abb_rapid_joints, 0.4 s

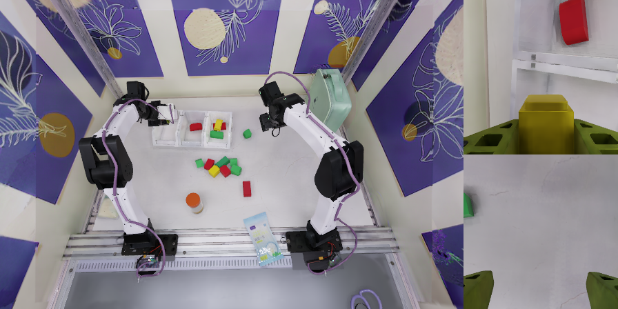R joints 23 107 97 -56 19 8, 434 -188 173, 48 -15 -87, 13 -96 24, 62. L joints 4 115 97 -39 22 92, 515 279 139, 52 -33 -79, -84 -3 -54, 30. Camera -112 -8 853, 51 0 -86, -2 -100 -1
T_ROB_R: MoveAbsJ [22.6,107.1,97.5,-56.0,18.9,7.6], vmax, fine, tool0;
T_ROB_R: g_MoveTo 62.2;
T_ROB_L: MoveAbsJ [4.1,115.3,96.8,-38.7,22.4,92.5], vmax, fine, tool0;
T_ROB_L: g_MoveTo 30.4;

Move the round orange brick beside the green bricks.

T_ROB_R: MoveAbsJ [14.9,102.1,94.7,-61.0,16.5,16.3], vmax, fine, tool0;
T_ROB_R: g_MoveTo 62.9;
T_ROB_L: g_MoveTo 18.6;
